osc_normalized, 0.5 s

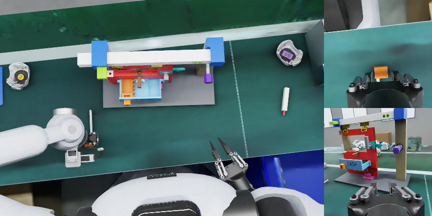R 189 -174 138, 91 35 -23, 35 -94 -6, 26. L 243 231 17, -2 0 -100, 5 100 0, 43. Camera 120 -3 1273, 17 -2 -99, -11 -99 0

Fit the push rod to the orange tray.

[0.000, 0.000, 0.000, 0.000, 0.000, 0.000, 0.40, 0.002, 0.001, -0.015, 0.008, 0.008, -0.002, 1.00]
